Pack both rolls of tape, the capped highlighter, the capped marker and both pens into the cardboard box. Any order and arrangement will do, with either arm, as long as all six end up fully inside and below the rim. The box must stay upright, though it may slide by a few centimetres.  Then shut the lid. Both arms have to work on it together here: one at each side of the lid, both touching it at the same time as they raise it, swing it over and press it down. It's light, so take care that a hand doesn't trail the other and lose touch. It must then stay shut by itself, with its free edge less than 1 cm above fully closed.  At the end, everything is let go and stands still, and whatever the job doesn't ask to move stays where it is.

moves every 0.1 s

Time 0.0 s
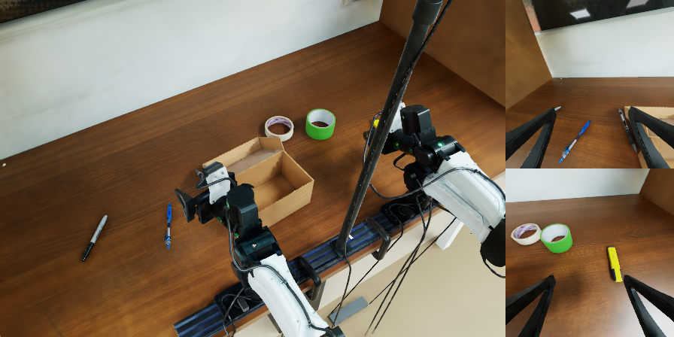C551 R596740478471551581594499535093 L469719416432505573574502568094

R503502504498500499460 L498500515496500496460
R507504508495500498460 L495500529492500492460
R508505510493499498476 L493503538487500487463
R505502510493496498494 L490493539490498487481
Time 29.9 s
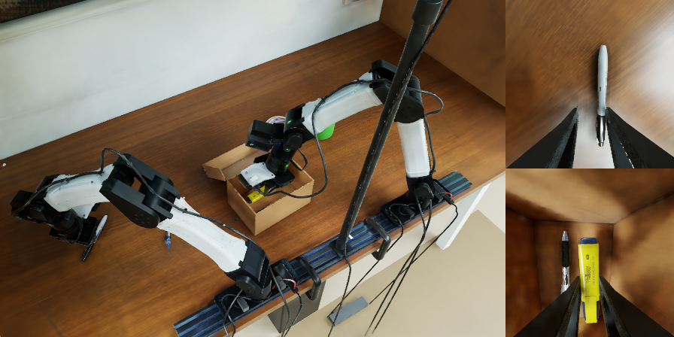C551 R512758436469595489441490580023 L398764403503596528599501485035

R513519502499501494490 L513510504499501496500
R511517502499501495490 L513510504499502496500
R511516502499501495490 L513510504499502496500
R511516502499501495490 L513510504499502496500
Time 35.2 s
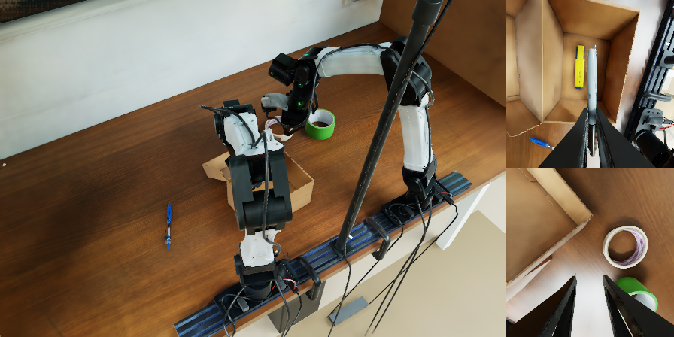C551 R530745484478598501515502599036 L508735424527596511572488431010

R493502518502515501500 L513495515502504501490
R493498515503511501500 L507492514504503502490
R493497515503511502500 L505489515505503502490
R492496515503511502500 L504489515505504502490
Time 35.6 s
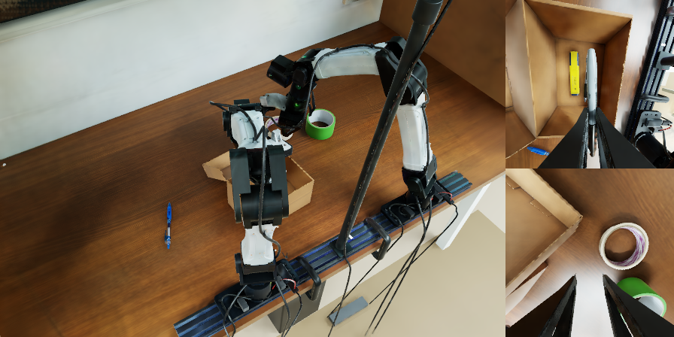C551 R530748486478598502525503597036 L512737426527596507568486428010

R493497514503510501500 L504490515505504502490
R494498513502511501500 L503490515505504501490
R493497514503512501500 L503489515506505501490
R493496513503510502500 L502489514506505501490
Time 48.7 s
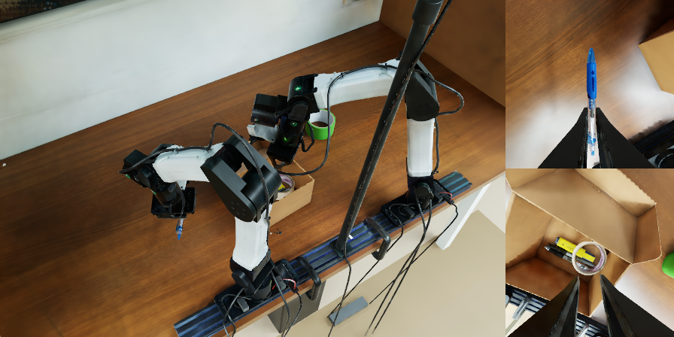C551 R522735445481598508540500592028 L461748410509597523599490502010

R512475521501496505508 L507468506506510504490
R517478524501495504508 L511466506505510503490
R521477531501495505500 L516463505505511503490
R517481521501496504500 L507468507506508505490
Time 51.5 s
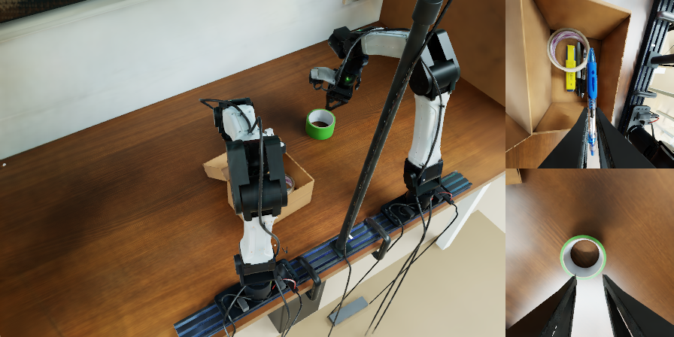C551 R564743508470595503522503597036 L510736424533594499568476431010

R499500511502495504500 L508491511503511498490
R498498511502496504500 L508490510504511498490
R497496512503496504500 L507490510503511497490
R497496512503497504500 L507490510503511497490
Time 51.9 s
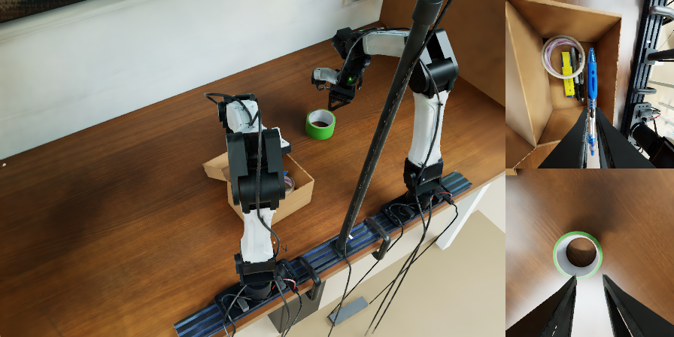C551 R565745509468595502519504598036 L512736426534594495562474426010

R497496512503497504500 L506491510503512497490
R498496512502496504500 L506490510503514497490
R497495511502497504500 L505490509503512497490
R496495509502497504500 L505490510503510497490
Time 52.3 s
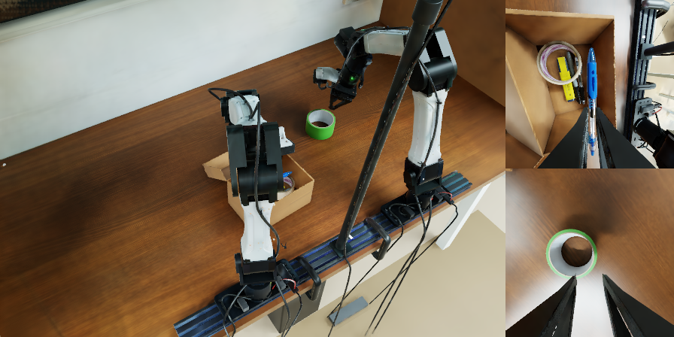C551 R567746512467594502517504599036 L514737427535593490553472420010

R496495508502497504500 L506490509503509498490
R495495507502498503500 L505490509504507498490
R495494507502499503500 L503490507504505498490
R494493506502499503500 L501490506504503498490
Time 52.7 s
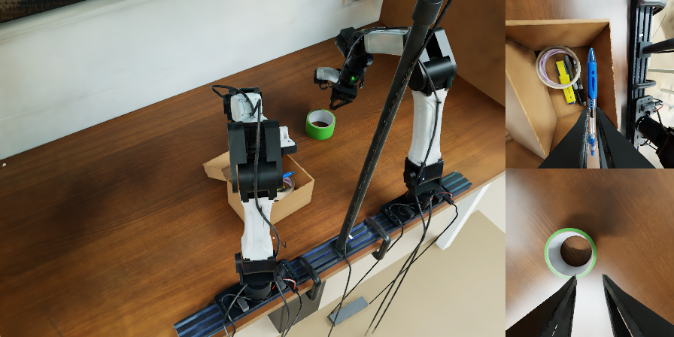C551 R567746512466594501515504599036 L515737428535593488548471417010

R494493506502499503500 L501490506503503498490
R495493505502499503500 L501490506503502498490
R495494505502500503500 L501490506503502498490
R496495504 L501492505503501499490
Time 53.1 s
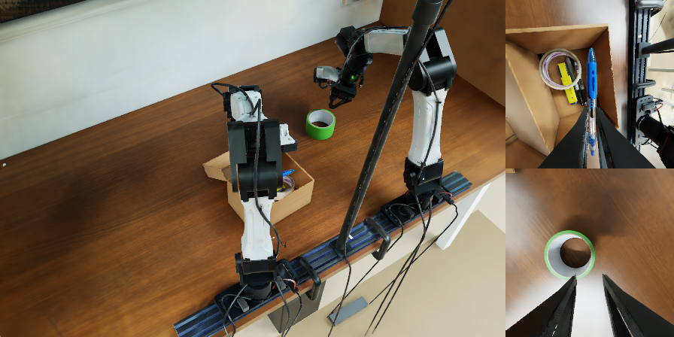C551 R566745513465594502514504599036 L515735429535593488546472416010

R497496503 L501495502
R498497502 L500497501
R499497501 L500498500
L500498500
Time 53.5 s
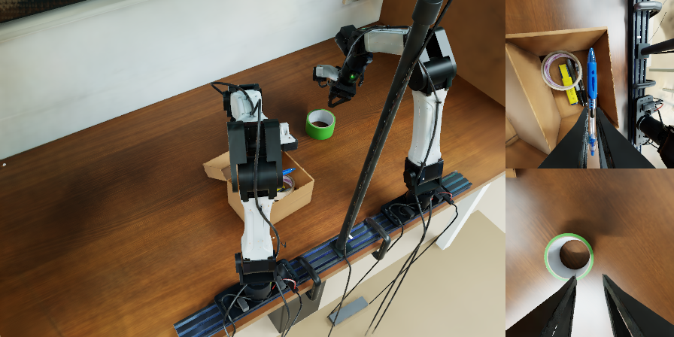C551 R566745514464593502514503599036 L515735429536593489546472416010

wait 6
R496505502 L502512499
R493511503 L505525497
R490520503 L507539491
R489529500 L508547484496499499490
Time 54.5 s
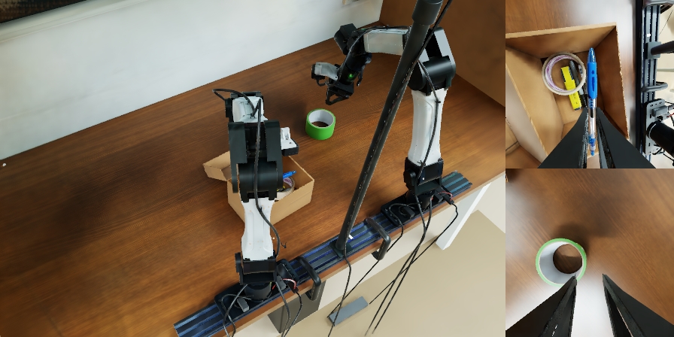C551 R564746517462592507515499599036 L516741430535593493545476414010

R490530495496500497500 L507539484496499499490
R492531492495500497500 L507539484495498499490
R495532491496500497500 L508544485495499500490
R498531490495500496500 L507539484494499500490
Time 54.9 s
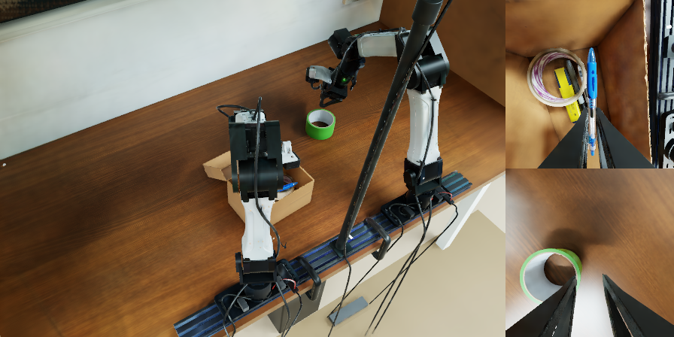C551 R560751520461592508515497599036 L518752429536593495545478413010

R501530485494500496500 L506535482492499500490
R501528486494500496500 L505532485493498500490
R502525486494500496500 L504526487494498500490
R503525484494500495500 L503520486493498500490
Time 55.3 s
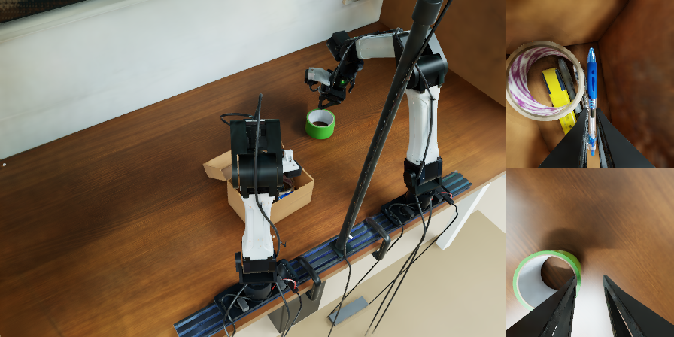C551 R559752520460591509515497599036 L519757428536593494545477414010

R503525484494500495500 L502515487494499500490
R503525484494499495500 L502514488494499500490
R504525483493499495500 L502514488494499500490
R504525483493499495500 L502514488494499500490
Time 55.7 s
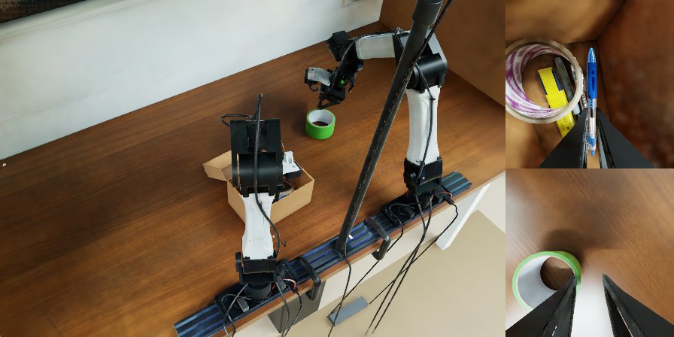C551 R559752520460591509516497599036 L519759427536593492546475415010

R504524484493499495465 L501511490495499500514
R504524484493499495465 L501505495498499500513
R505524486494499495487 L500502498499500500510
R507523487495500494500
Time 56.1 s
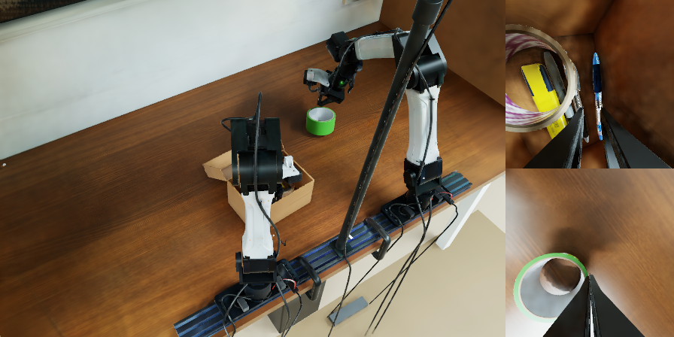C551 R558752520459591508515498599000 L519761425536593490546473416022

R507523487494500494500
R507522486494500494500
R506515486494500495500 L500494502
R505508487494500495500 L500488504
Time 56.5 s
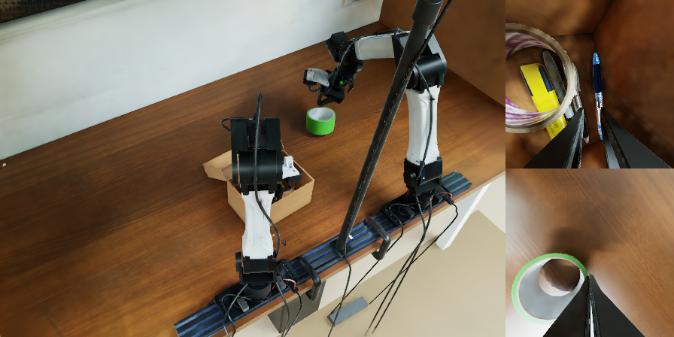C551 R558752520459591509515497599000 L519761424536593489546472416022

R501492482494500495500 L499472509501499500500
R498476476495499495500 L497457517503499500500
R493462467498499497500 L493443523504492500500
R488448463 L489433525505486499500
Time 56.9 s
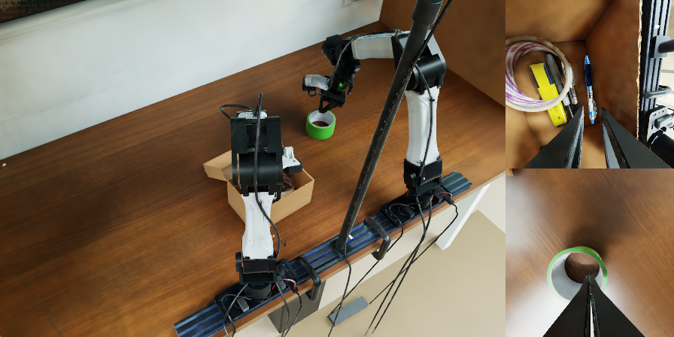C551 R558750509466594498513507599000 L519749425536592483548466419022

R484437461506500503500 L476437519504481499500
R486438456506501503500 L464445513503478499500
R489451459504502502500 L459461504502480499478
R491461463502502501500 L459472500503482499478
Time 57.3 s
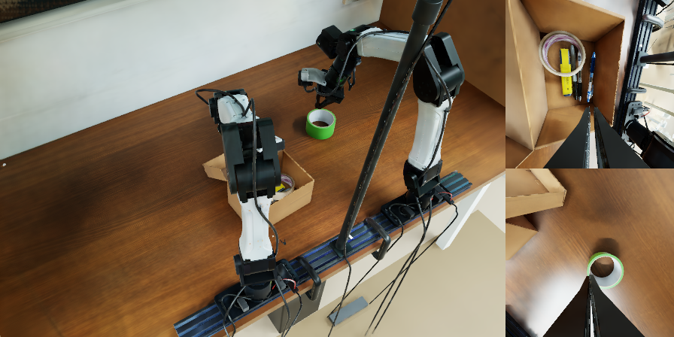C551 R552733495465594500510503599000 L509736426541591489564463433003

R493468470502503501500 L464479498504486500494
R491471469502503501500 L463481498504487500500
R489471467503502501500 L462481498504487500500
R490474470503502501500 L465483499504489500500
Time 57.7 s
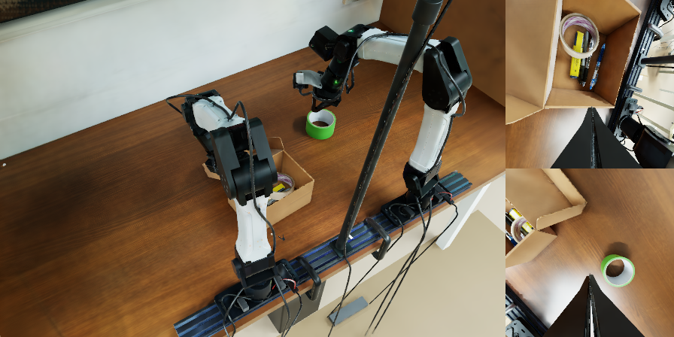C551 R548727484466594500509504600000 L498733423544590494575460447000

R488477470502503502500 L464488502503489500500
R486478469502503502500 L462492504502488499500
R489481474502503502500 L467495504502490499500
R487482474502503502500 L466498505501488498500
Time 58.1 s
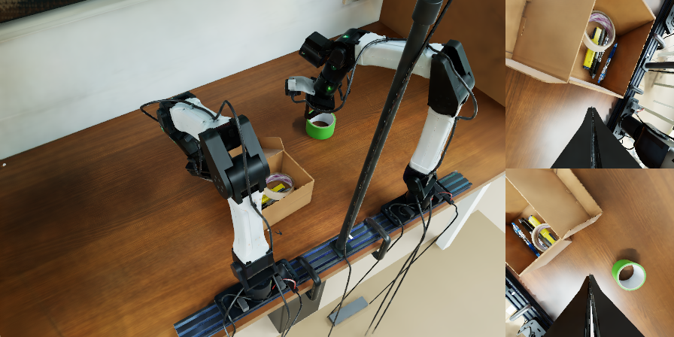C551 R542724474466594499508504600000 L487733423545589500581458459000

R485483473503503502500 L464499507501486498500
R488484478503503502500 L471498507501489499500
R486484479503503503500 L471500507501488499500
R483484479503504503500 L468501510501485498500
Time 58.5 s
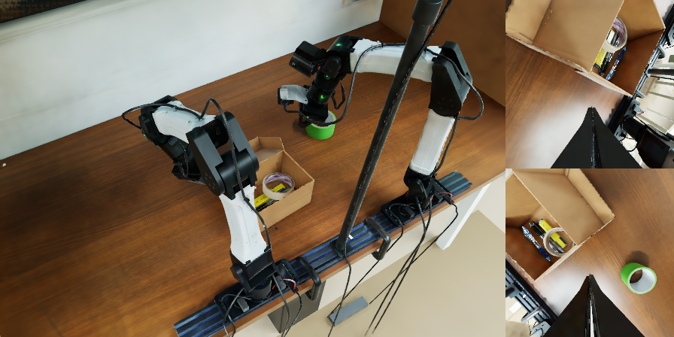C551 R538724467468595499508504600000 L480734424547588503584456468000

R478486475503503504500 L462504511500480497500
R475487477503503505500 L462505512500479497500
R475489481503503504500 L465505514500478497500
R475492483502503503500 L466504515500478498500
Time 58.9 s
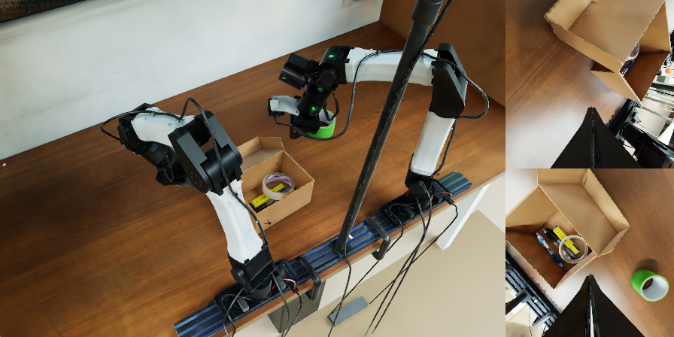C551 R531724456467594499506503600000 L470738426550586510586451487000

R475493485502503503500 L469504514500478497500
R476493486502503504500 L470503513501477497500
R477492488503502504500 L471503513501477497500
R477492489503502504500 L473502512501477496500
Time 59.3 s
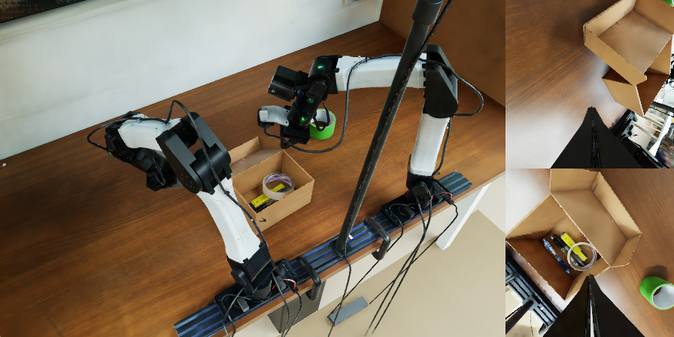C551 R524727449468595499506503600000 L462742430551584521584447509000

R483490495502502504500 L480499510501483498500
R484490496502502504500 L481498509502483497500
R484489496502502504500 L481497509502482498500
R485489496502501505500 L483498507502485498500
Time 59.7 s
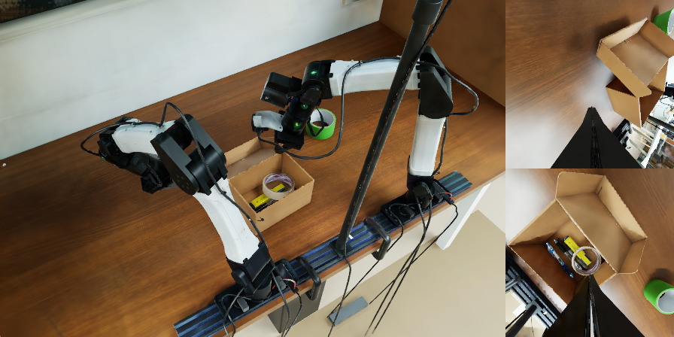C551 R521728446468595499507503600000 L458743432549582529580445522000

R486490497502501504500 L485499506501485497500
R487489499502501504500 L487500505501485497500
R487490497502500504500 L487501504501484496500
R487489497502500504500 L489502502500482494500
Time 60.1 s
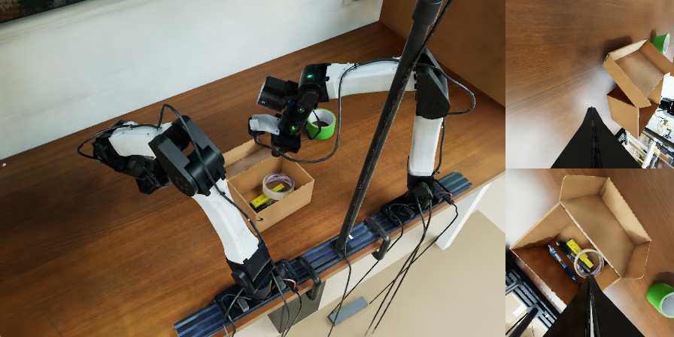C551 R519729445468595499506503600000 L455744435545581537576443532000

R486488497502500504500 L491502501500479493500
R487488498502500504500 L492501501501481494500
R489489499502500504500 L494497500501483495500
R491488501502501504500 L495493500501488497500
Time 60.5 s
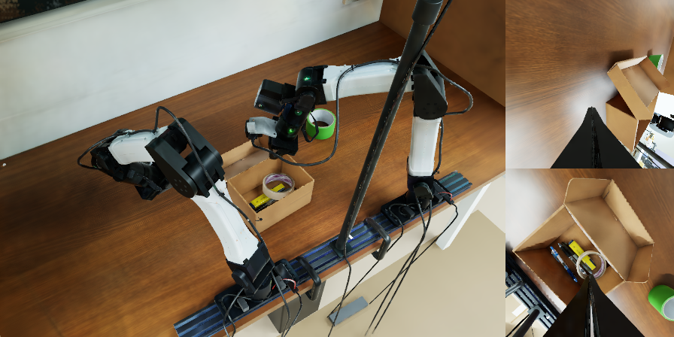C551 R518730443468595499505503600000 L454747436544579543567440543000

R491487502502501505500 L496489499501493499500
R491487502502501505500 L495488499502496501500
R492487502502500504500 L494488499503497502500
R493487502502500504500 L494488499503497502500
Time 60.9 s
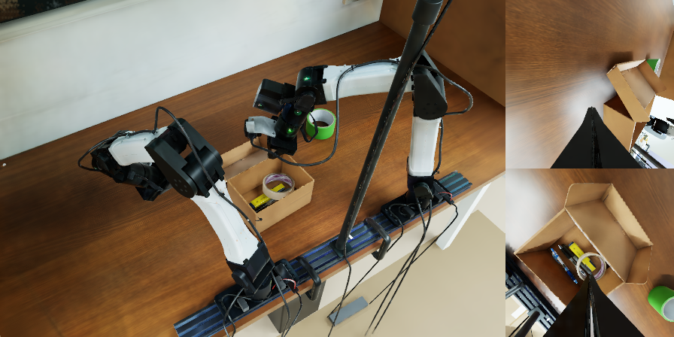C551 R516729443467594500506502600000 L454747436544578544563438547000

R494489502502500503500 L494488499503498503500
R497494501 L496490499502498503500
R499495500 L498493500
R500497500 L499498500
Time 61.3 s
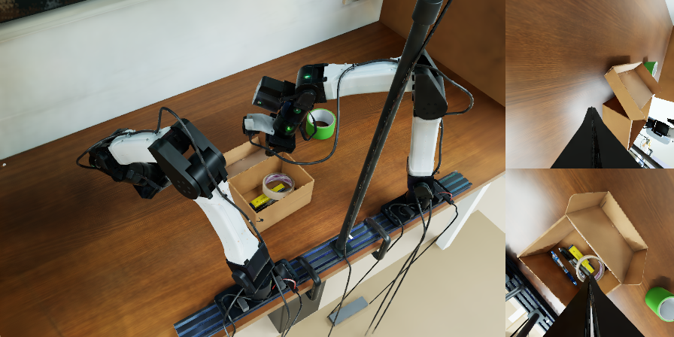C551 R515727444465594501506501600000 L453744436541578547564439547000

R500498500
hold
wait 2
R509499511500501500536
R516499523500501500536
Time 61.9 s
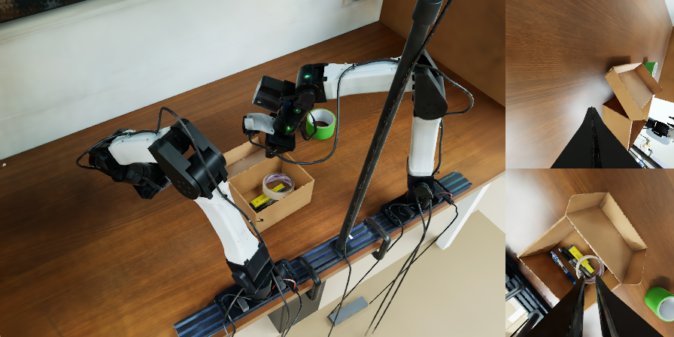C551 R515727445465594501506501600025 L453744436541578547563439547000

R524500533500500500521
R531501537
R532503534499497500500
R532505531498496500500
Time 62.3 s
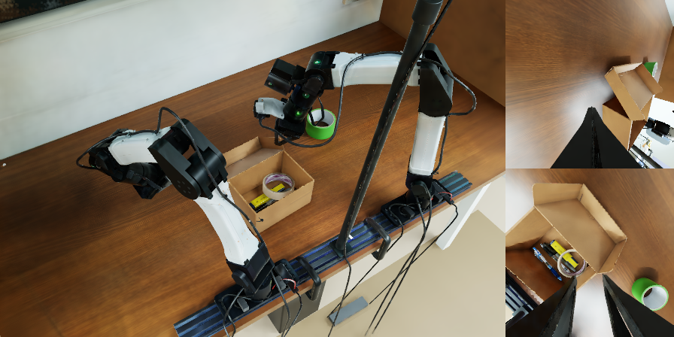C551 R522726457465594504511499599036 L453744436541578547563439547000

R531506530498496500500
R528506526498495500500
R528507526498495501500
R529509527498495501500
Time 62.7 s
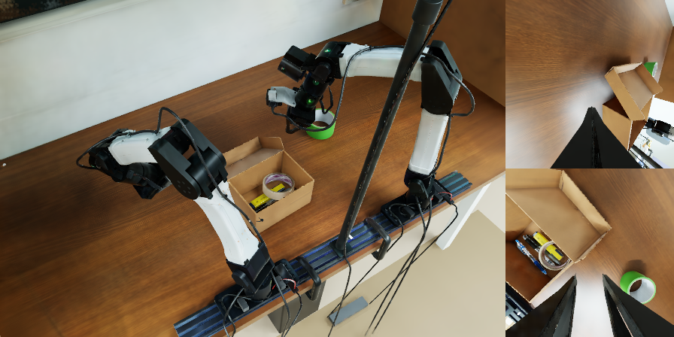C551 R530727468465594504512500599036 L453744436541578547563439547000

R526508523498495501500
R525509522499495501500
R525510524499495501500
R522510519499496501500
